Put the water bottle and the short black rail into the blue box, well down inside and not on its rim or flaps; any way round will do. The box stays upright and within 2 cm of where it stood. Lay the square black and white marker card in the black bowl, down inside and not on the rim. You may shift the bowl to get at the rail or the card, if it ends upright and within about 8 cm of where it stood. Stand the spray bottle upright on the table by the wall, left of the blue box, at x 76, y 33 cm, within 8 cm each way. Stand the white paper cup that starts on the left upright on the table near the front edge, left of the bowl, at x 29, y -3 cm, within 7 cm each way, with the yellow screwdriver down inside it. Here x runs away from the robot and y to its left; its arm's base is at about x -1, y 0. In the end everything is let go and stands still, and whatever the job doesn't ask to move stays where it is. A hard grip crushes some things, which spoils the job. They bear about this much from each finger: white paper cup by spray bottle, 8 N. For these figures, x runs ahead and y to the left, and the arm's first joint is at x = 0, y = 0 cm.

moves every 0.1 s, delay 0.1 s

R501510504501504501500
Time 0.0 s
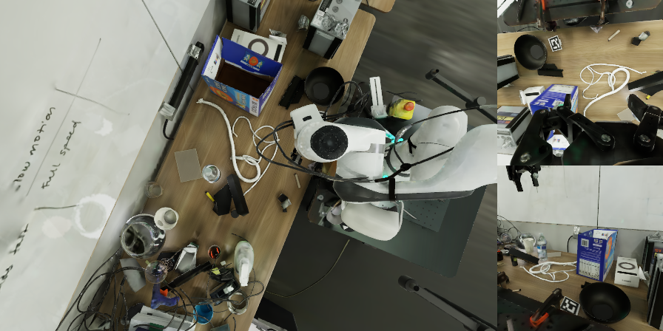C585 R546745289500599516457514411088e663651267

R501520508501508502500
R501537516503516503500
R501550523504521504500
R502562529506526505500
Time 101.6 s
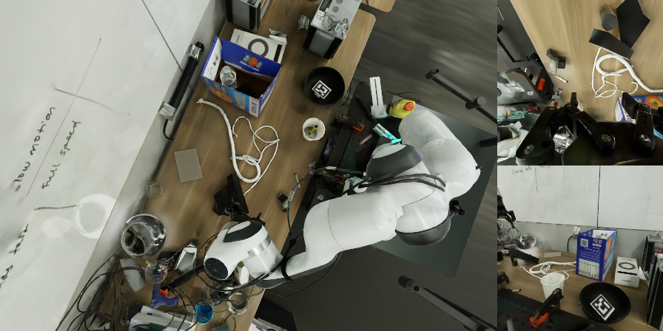C585 R508788232524589540414500552072e590673248

R479493410503478499500
R486492411504474499500
R491492411504472500500
R495493416505472501500
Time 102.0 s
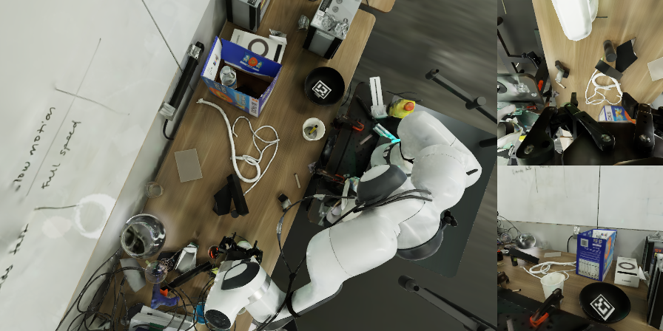C585 R505781208516589544405501532072e589681239

R497494420504473501500
R497499433504477501500
R496503444504481501500
R495509463503488501500
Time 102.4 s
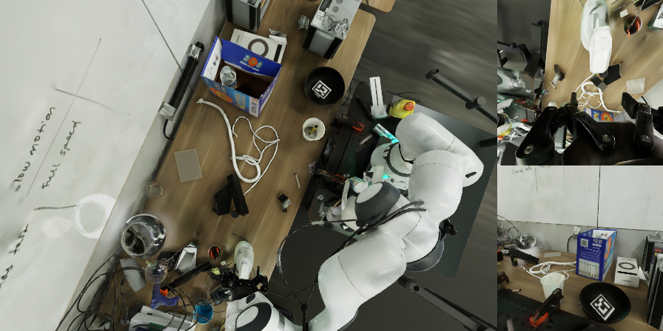C585 R506774187504588548400501507072e591687231

R494514477503493501500
R495517486502496501500
R496517489502497501500
R497516489502497501500
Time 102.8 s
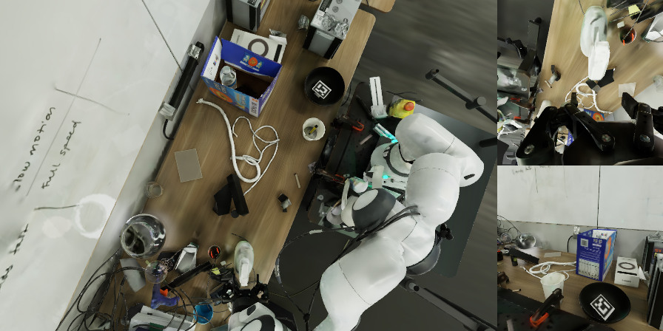C585 R505773182501587549400501500072e591691228

R498516489
R499515490
R500512492
R500507495
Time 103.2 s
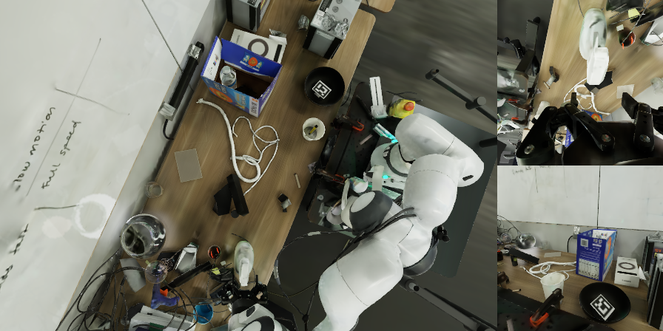C585 R505776180499587550400500498072e590693226

R499501498
R499497501
R499496503
R500496503
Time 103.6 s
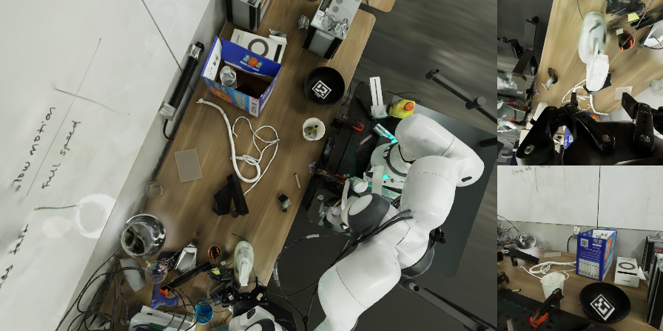C585 R505777179498586550400500497072e590696225

R502498502
R503499501
R503499501
R503499501
R503499501
R503500501
R503500501
R503500501
R503500501
R502500501
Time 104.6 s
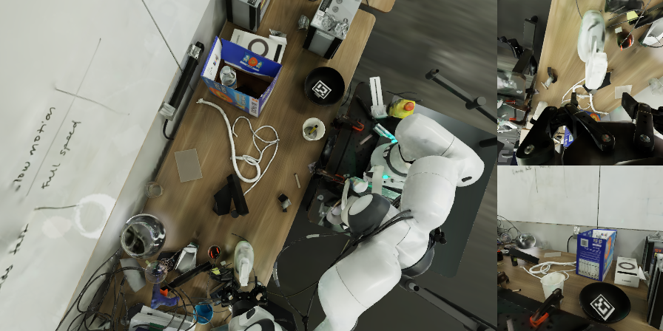C585 R504777179498586551400499497072e590696225

R502500501
hold
hold
hold
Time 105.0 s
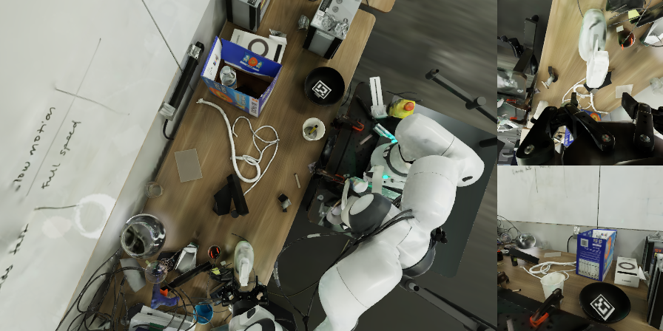C585 R505776180499586551400500497072e591695225

R500501498
R499501498
R499501499
R498501499
R498501499
R498511501499501500500
R498521503
R497532506
R497539508500501500500
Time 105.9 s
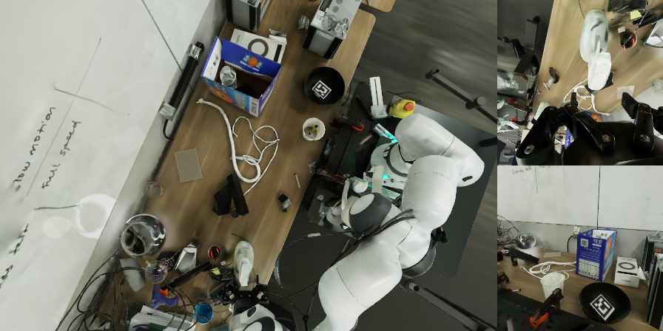C585 R505779180499586550400500498072e591695226

R497538509
R496535507
R496529505
R495524503
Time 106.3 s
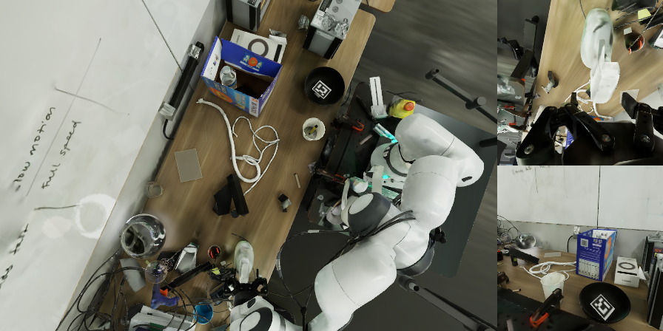C585 R506788183500586551400501499072e590695226

R495516501
R495511499
R495507498
R495506498
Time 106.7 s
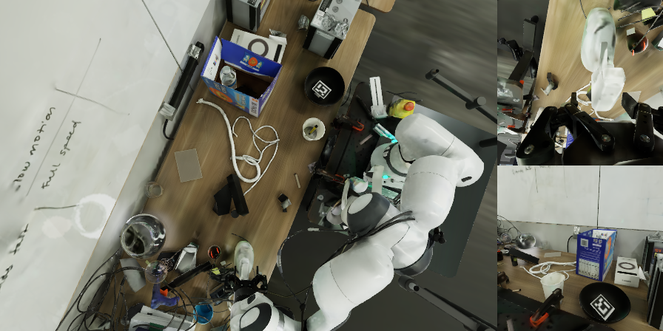C585 R506792184500586551400501499072e590696226

R495506498499500501460
R495506498499500501460
R496506498499500501460
R497505499500500500460
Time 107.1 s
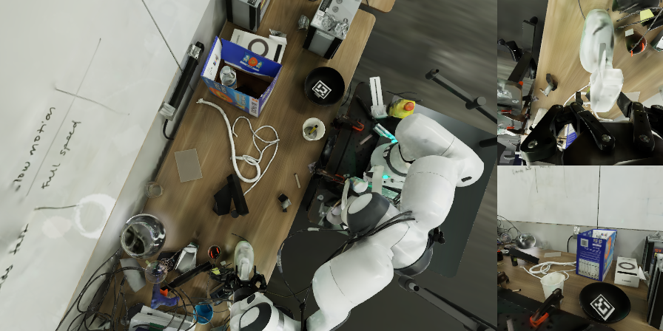C585 R505792184500586550400500499055e590696226

R498503499500500500460
R499501498500500500460
R499500498500500500465
R499500498500500500465
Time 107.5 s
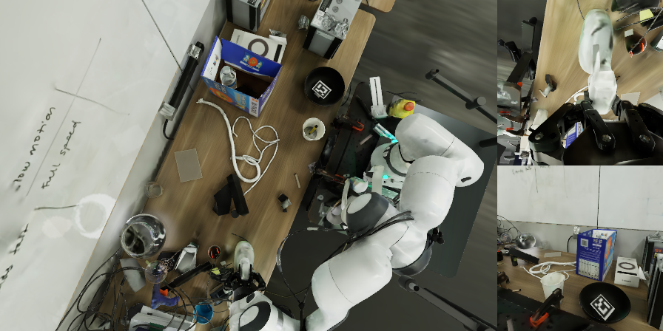C585 R505793184500586550400500499035e589696226

R499500498500500500465
R499500498
hold
hold
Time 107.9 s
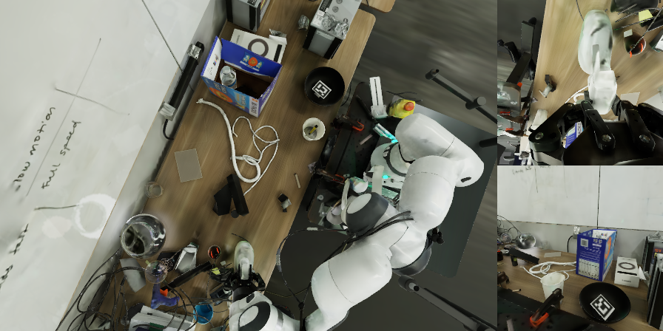C585 R504793184499587550400500499035e589696226

hold
hold
hold
hold
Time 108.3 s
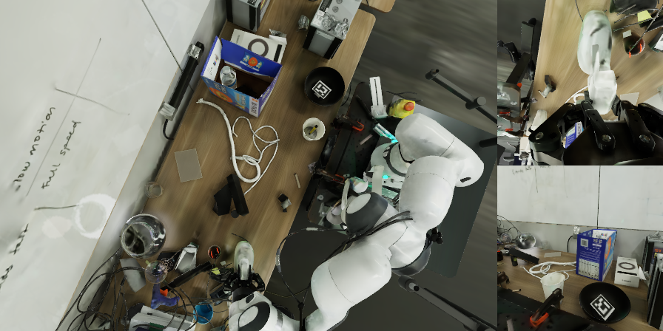C585 R504793183499587550400500499034e589697226

hold
hold
R501489502
R500477505
R494461508
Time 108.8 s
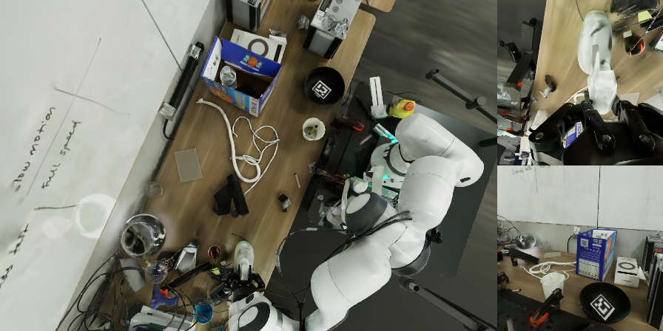C585 R504793183500587550400500499034e589697226

R488445512
R480430515
R474421518
R468423526
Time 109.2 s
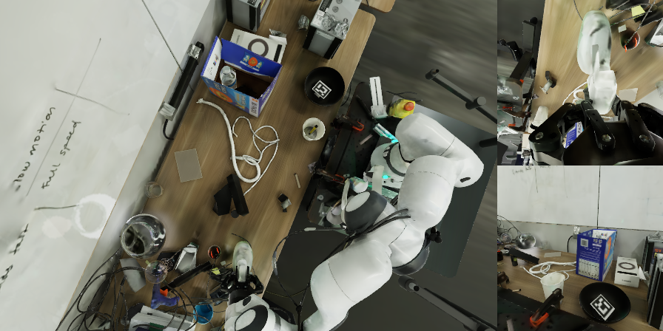C585 R502784184501587550400500501034e588697227

R465428532
R461445546501497501490
R460459557502496501490
R461475568502495500490
